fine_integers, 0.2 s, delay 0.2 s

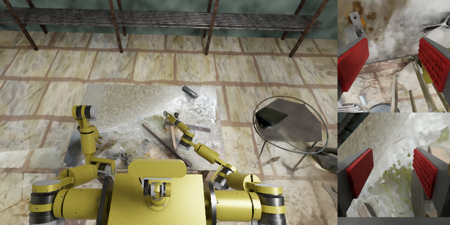R 700 -30 96, 75 38 -54, -9 -75 -65, 45. L 419 413 178, 0 0 -100, -23 -97 0, 56. Camera -143 -24 1363, 56 -1 -83, 1 -100 2
69963,-3044,9603,-22815,4856,-9885,4546,41852,41330,17847,31207,-3568,29,5559

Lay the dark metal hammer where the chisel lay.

70845,-12972,7673,-21549,13911,-6277,4788,41844,41340,17836,31207,-3578,25,5713
